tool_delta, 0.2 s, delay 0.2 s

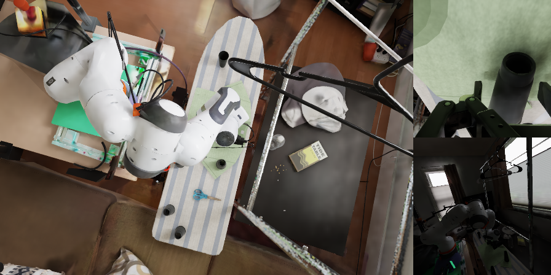R 110 1271 342, 12 82 56, -98 0 21, 63. Camera 1425, 0 99 16, 100 0 0

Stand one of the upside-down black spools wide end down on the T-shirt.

R503500504498500498450
